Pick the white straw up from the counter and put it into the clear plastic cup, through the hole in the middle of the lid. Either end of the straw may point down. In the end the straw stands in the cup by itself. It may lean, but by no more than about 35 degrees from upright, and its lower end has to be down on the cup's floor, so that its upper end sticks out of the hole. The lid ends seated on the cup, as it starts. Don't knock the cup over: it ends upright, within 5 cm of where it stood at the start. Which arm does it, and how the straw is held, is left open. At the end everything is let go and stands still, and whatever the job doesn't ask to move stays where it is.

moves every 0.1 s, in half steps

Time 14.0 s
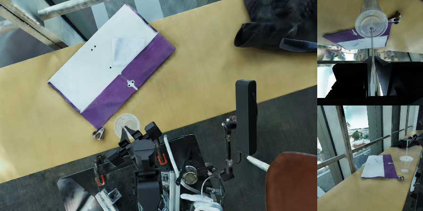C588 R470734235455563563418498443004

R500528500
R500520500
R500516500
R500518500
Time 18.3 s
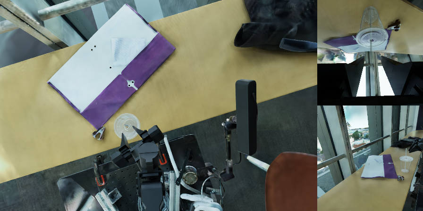C588 R472741232455563564417498444040

R506474488
R506476488
R507472489
R505472491
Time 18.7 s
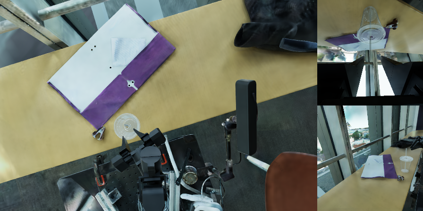C588 R473736230455563564417498444040

R507472492
R505472491
R505472491
R505472491
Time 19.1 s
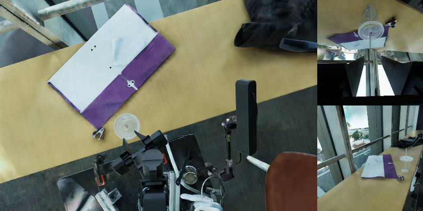C588 R474730229455563564417498444040

R504480492
R502480493
R505476493
R507472492
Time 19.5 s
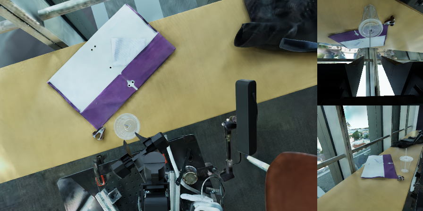C588 R476725227455563564417498444040

R504478492
R502488496
hold
hold
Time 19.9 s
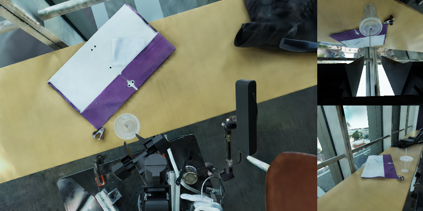C588 R476723227455563564417498444040

hold
hold
hold
hold
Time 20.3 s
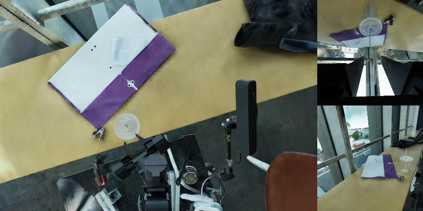C588 R476723227455563564418498444040

hold
hold
hold
hold
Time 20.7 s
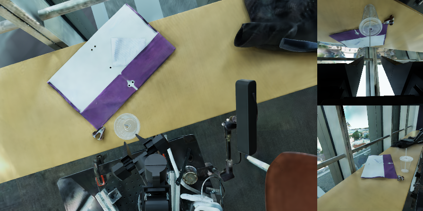C588 R476723227455563564418498443040

hold
hold
hold
